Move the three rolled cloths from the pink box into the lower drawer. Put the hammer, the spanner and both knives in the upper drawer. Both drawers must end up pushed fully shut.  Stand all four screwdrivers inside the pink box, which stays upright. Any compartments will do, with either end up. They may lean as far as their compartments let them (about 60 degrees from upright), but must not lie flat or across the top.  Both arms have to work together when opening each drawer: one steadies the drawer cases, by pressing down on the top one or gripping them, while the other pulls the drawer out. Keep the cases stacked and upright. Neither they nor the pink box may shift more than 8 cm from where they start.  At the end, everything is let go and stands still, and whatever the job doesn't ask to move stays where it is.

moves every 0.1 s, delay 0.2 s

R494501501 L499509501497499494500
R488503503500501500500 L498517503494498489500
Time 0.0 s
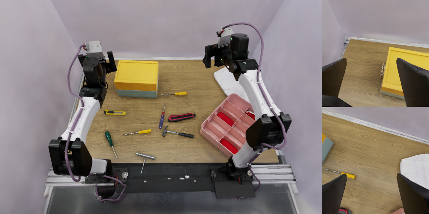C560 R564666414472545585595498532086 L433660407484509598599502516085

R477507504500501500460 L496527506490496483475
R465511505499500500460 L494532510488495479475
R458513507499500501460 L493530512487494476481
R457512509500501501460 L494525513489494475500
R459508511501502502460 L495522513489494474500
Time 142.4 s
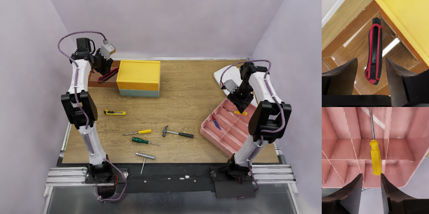C560 R606710366502600498569500572032 L428698427538570561571521432047

R462476483501493510500 L506496445493523503500
R453484480502491512500 L508503443492524502500
R449485479504491513500 L509510441491524502500
R449489478504492514500 L508515444491524502500
R449492480504493514500 L508519446491523502500
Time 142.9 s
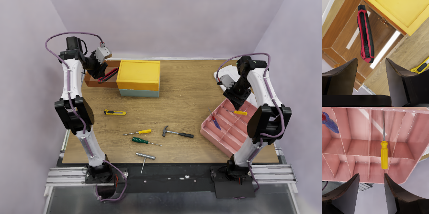C560 R596702365495600500563503577042 L426690412544574551555523420047

R450495483504493514500 L508525451491523502500
R450496485505492514500 L508531454491523501500
R450497488506492515500 L508536457490523501500
R449498490507493515500 L508539459490523501500
R449498492507493515500 L508540460490522501500
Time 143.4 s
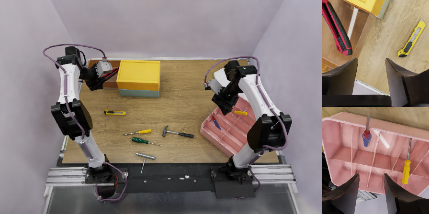C560 R578701358482598501553509585042 L426697396549580534534519408047

R448499493508493515500 L507539460490522501500
R448500495508492516500 L507538461489521501500
R448502496508492516500 L507538463489520502500
R448502498508492517500 L508536466488518501500
R447503499507492517500 L510536469488516501500
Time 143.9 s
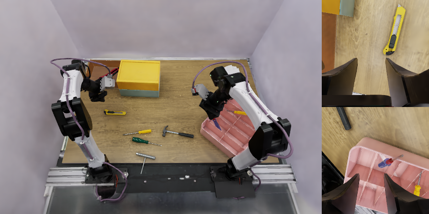C560 R560704354469595503541511590042 L428711386553583516511512401047

R447502500507492517500 L512530476489513500500
R447502501508492517500 L514528479489511499500
R446502501508491517500 L512522484490509498500
R446503502507491518500 L508518487491506498500
R445502503507491518500 L506516488491504498500
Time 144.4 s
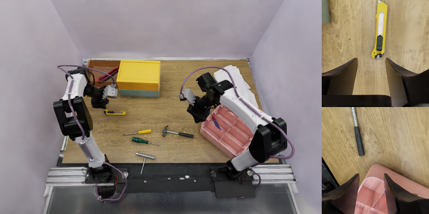C560 R543708351457590503529511595042 L430719379551586505498507400047

R445503503507491518500 L506516488491504498500
R445506503506490517500 L506515487491504498500
R445508502505490517500 L506515487491504498500
R445507503505490517500 L506514487491503498500
R445507502505490517500 L504508488493502498500
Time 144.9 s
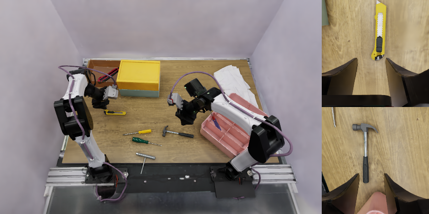C560 R525712350443582502516508598042 L430720379551586503496506400047

R445506501505490517500 L503503491495501499500
R446507500505489517500 L501499494
R451508499504490516500 L501498497
R456507499504491515500
R463505500504492513500
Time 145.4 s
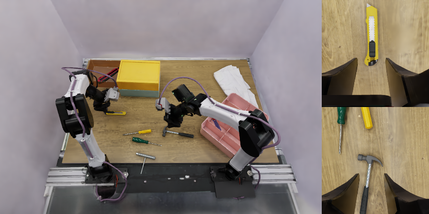C560 R508718349433574498503506600042 L431723376553585496493499400047

R469502500503493512500 L500499502
R474501500503494511500 L499499502
R478501499502495509500 L499499502
R481501498502495508500 L499499502
R483500498501495507500 L499499502
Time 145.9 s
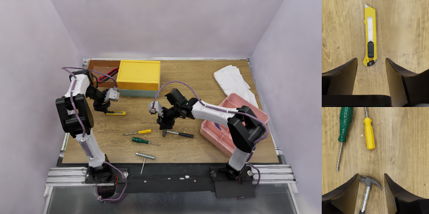C560 R498723349427569495496503600042 L432723376553585495493498400047

R485500498501496507500 L499499502
R487501499501496507500 L499499502
R487501498501496507500 L499499502
R489501498501496506500 L500499502
R490499498501497505500 L499499502
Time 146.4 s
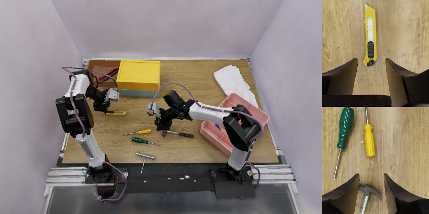C560 R495725349425566494493502600042 L431723376553585495493498400047

R492497498501497505500 L499499502
R493496498501497505500 L499499502
R494496498500497504500 L499499502
R494496498500497504500 L500499502
R495496498500498504500 L499499502
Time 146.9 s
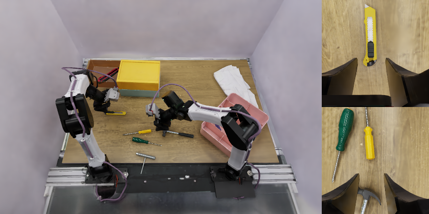C560 R493726349425565493492502600042 L431723376553585495493498400047

R496497499501498503500 L499499502
R498498499
hold
hold
hold
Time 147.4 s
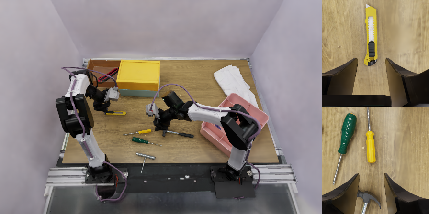C560 R492725348422563492490501600042 L431723376553585495493499400047

hold
R496503500501499500500 L502507504502499500500
R491506500501498501500 L505513507503499500500
R483514499501496501500 L511522505
R478520499501495500500 L518530500
R475520500501495500500 L521532496499500499500
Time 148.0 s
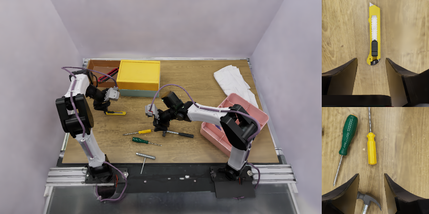C560 R491726348422562491489501599042 L431724378552585498494501400047

R473514503502496502500 L520529497
R475507506504498504500 L515524499
R479505507504499504500 L511523499499499499500
R484505508503500503500 L508521498
R487506508503500503500 L507521495497499498500
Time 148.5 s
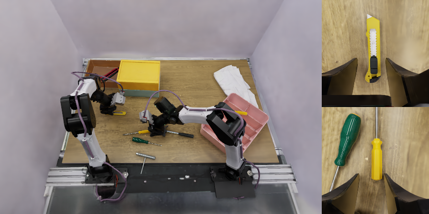C560 R485736345425564485483504599042 L437733377551586497492501400047

R492511507 L506518493497499498500
R496515504500501499500 L506513493497499498500
R499515503 L506509494498500498460
R502515502499502496500 L506508493497500498460
R504516501499502495460 L506505491496500498464
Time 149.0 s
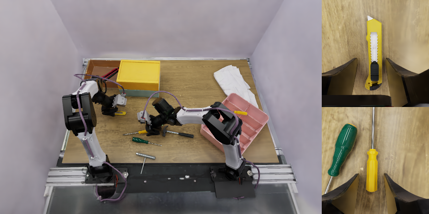C560 R480737346421560485481499598042 L438737377551586497493501400042

R505516501499502494460 L506502489496500498478
R507515501498503493470 L506495488495500498478
R510513501498503492483 L506488487494499498478
R511507500497503491483 L507475490495496497490
R512501499497503490483 L506462497498494497490
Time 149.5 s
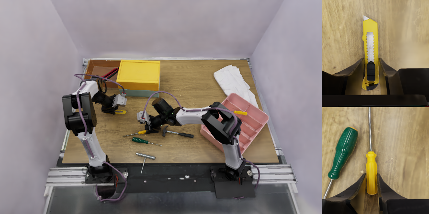C560 R479737345420558484480499598018 L438737377551586497493501400022

R513489500497505490490 L505447506503487496490
R513477501498506490490 L504435512507481495490
R520466500500508489490 L504429515508476493490
R524456499501509489490 L502429519509473492490
R527450498503510491490 L502436521507473491490
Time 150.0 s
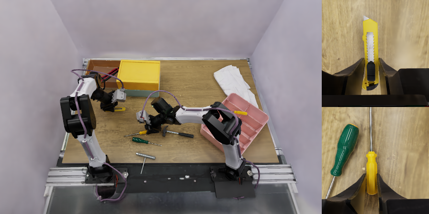C560 R481736345424563484482504598017 L438727378552585502503500400022

R527449499504510493490 L500442521506473490490
R523459500504509494490 L500453519505478492490
R527467498503509493490 L500452521507479492490
R532472495502509492490 L500449524508479492490
R529476495501508493490 L500453522508483493490
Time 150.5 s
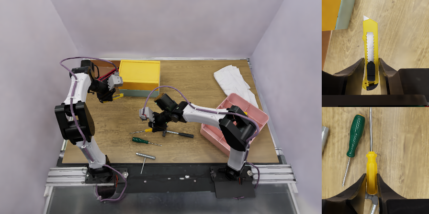C560 R490724343430571491490503599017 L438709385553582521532504405022

R533473493502509493490 L499449526509482493490
R537473493502510492490 L498449527509482493490
R545474491502511490490 L498449532509479493490
R548473490502512490490 L497451536508478493490
R550474490502512489490 L496459541506477494490
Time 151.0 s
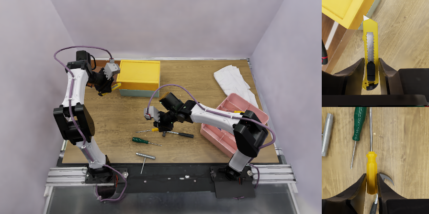C560 R499717341436577497497502600017 L438697392551578535551505414022

R551476491502513488490 L493468546504477494490
R552479491501513488490 L494480549503478495490
R553480490501513488490 L496487549502479495490
R554481490501513488490 L498490550503480496490
R555481491501513487490 L497489552504480497490
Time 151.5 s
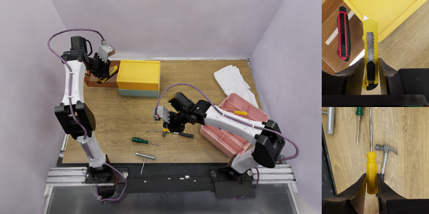C560 R513708336445583505507499600017 L436685406545574551571504430022

R556483492502513487490 L496491552504479497490
R557484492502513487490 L495495551503478497490
R557483493502513488490 L495503541502479497490
R557482493502514488490 L495510532501480497490
R557483492502513487490 L496512518501484498490
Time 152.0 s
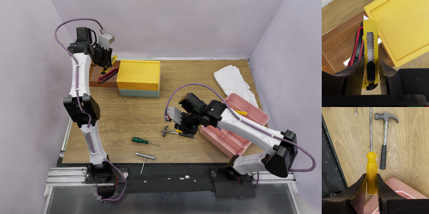C560 R529702332456589511516495599017 L436685424536572559585501448022

R556483491502513487490 L496508515504488499490
R555482491502512487490 L497503513505492500490
R555480492503513488490 L497488511508495501490
R555478493503512488490 L498473513512497502490
R554478493504512489490 L499472512511498502490
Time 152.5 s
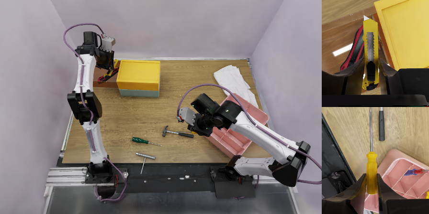C560 R546699329470594515526493596017 L435697427529577557592494461022

R553478493504512489490 L499474510510498501490
R552479493504511489490 L500474508510499501490
R552480493504511489490 L500475508509499501490
R552481493504510489490 L499478505508500501490
R551484492504509489490 L500485502505500501490
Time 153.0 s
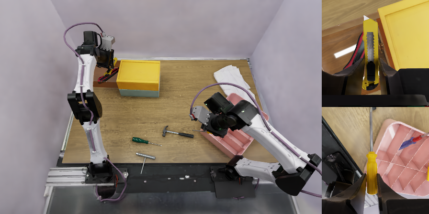C560 R562693326482596520538488592017 L435695429527575561593496463022

R547486492503507489490 L500494501
R541488492503505490490 L500502500
R530490494502503492490 L500508499
R526492496502502493490 L500509499
R523494497502502493490 L500508499
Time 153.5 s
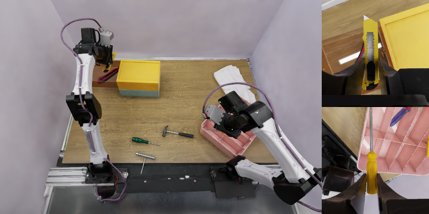C560 R576691325493597523546483587017 L435688431526570567593500463022

R523495497503503493490 L500508499
R522496496503503494490 L500507499
R520498495502503494490 L500507499
R517502496501503494490 L500507499
R513505497500502494490 L500506499
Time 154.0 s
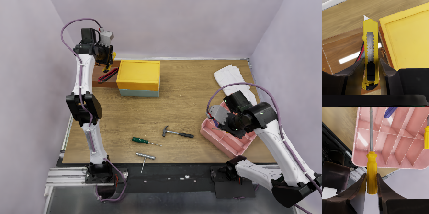C560 R580690325497597525547480586017 L435689430526570566593500463022

R511506498500502495490 L500506499
R510503499501502495490 L500505500
R509500501502502496490 L500505500
R508498501503502497490 L499505500
R508498501503502497490 L500504500
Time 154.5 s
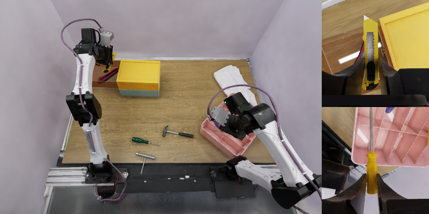C560 R582692324500597522547480586017 L435689430526570566593500463022

R508498501503502497490 L500504501
R508498501503502497490 L500502501
R507498501503502497490
R505498500
R503499500 L500497501
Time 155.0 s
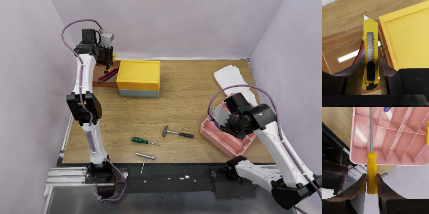C560 R583692324501597524548478585017 L435691430527571565593499463022

L500496501
L500496501
L500496501
L500496501
R495506505501501502490 L499500500503500500490
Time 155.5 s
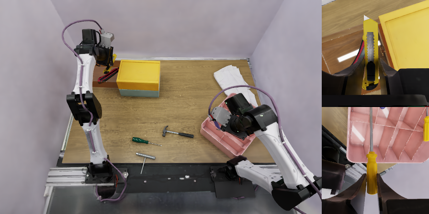C560 R584692324503597526548476585017 L435691430527572564593499463022

R490511511502501502490 L498505500504500500490
R485521517503501502490 L498518497504500500490
R481528521503501503490 L498518496505500500490
R480535521503501502490 L498509498508500501490
R481537520502501502490 L497500503510500501490
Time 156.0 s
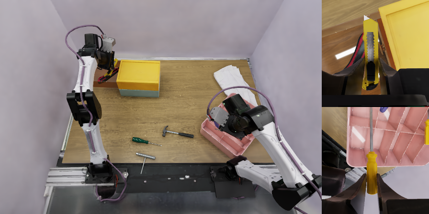C560 R583696326503596526548476584017 L435701428527575560593496463022

R482536518 L497494505511500501490
R484533516502500502490 L497493505510500501490
R486525514503500502490 L497492503508500501490
R488519513503500502490 L498491502507500500490
R490515510 L498487502507500500490
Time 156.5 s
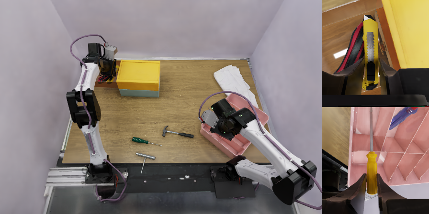C560 R578711330504597524548477585017 L435711427527575560593497463022

R492513508501500501490 L498486501506500500490
R494509505 L498483500506500500516
R496505503 L497482499506500500516
R496502502501500500515 L497482499506500500516
R497501501500500500515 L498483498505500500500
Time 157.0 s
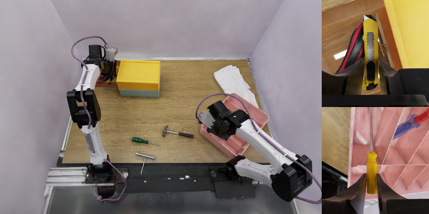C560 R576716332503597525549477584017 L435713427527574561593497463029

R497500500500500500514 L497480492503500500500
R498501500 L496475486502500500500
R500494495498500499500 L495463481
R503488490497500498500 L493452476502501500500
R502476488497501498500 L493443475503504500500
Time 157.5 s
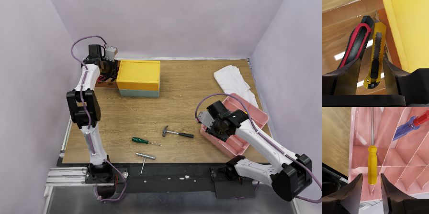C560 R576716332503597525549476584031 L435711427527574562593497463037

R501464489 L493437477505506501500
R498455495502503503500 L496446470506511500500
R497454498504505505500 L502459459505515500500
R501460508505511508539 L509476449502518500500
R504465517507516511539 L514489445500519500500
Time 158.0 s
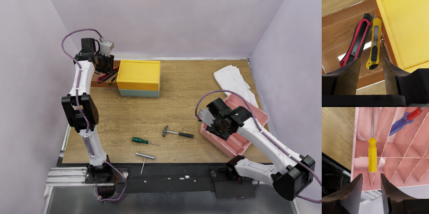C560 R574707331503597526550476583031 L434696421529572563591500459037

R507472526507520513528 L516499446500520500500
R506477531507521514500 L517504446500521500500
R502480536508520515500 L517506447500521499500
R499480541510520516500 L517504448501521499500
R499479544512520516500 L517504449501520499500
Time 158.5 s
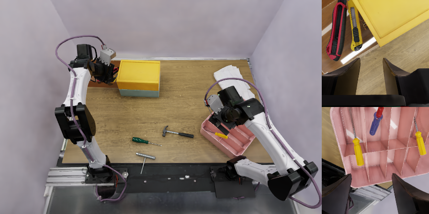C560 R578697339500594534569475568069 L438694404540573556581501441037

R499479546513521517500 L518506448501520499500
R500479547514521517500 L518508448501520499500
R500479548514521517500 L519510448501521498500
R501478550514521517500 L519512448500521498500
R500478551515521517500 L520513448500521498500
